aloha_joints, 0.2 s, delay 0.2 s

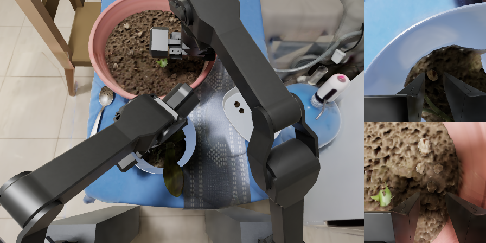R joints 25 133 129 -71 7 26, 471 -54 125, 30 -1 -96, -4 -100 0, 30. L joints -41 108 75 -58 -12 -80, 273 54 43, 11 17 -98, 63 -78 -6, 21. Camera 149 -16 632, 28 -3 -96, 0 -100 3
[-0.722, 1.891, 1.303, -1.010, -0.203, -1.399, 0.25, 0.432, 2.315, 2.259, -1.244, 0.131, 0.458, 0.35]

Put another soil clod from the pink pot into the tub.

[-0.722, 1.891, 1.303, -1.010, -0.203, -1.399, 0.26, 0.423, 2.345, 2.209, -1.164, 0.127, 0.455, 0.32]
